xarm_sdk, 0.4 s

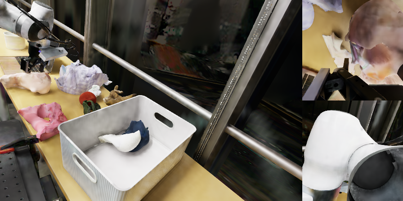R 429 582 85, -13 22 -97, -83 -56 -1, 75. Camera 299 -412 538, 61 63 -48, 78 -59 22
arm.set_servo_cartesian([428.7, 581.6, 85.2, -179.2, 14.7, -55.7])
arm.set_gripper_position(721)

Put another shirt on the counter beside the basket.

arm.set_servo_cartesian([445.0, 504.0, 209.1, -179.9, 14.6, -56.0])
arm.set_gripper_position(723)
